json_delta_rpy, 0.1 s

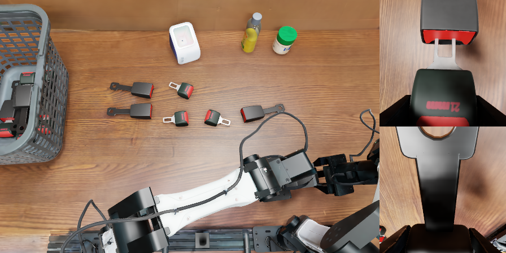R 165 -321 110, 11 44 -89, -98 -10 -17, 47. L 152 -204 142, 14 -42 -89, -99 -10 -11, 50. Camera 35 46 888, 35 -3 -94, -4 -100 1

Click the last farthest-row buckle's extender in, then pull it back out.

{"right": {"position": {"x": 2.1, "y": 11.6, "z": 3.9}, "rotation": {"roll": 2.0, "pitch": -0.7, "yaw": 1.1}, "grip": 0.30}, "left": {"position": {"x": 0.2, "y": -4.6, "z": 3.2}, "rotation": {"roll": -1.6, "pitch": 0.7, "yaw": 1.5}, "grip": 0.30}}
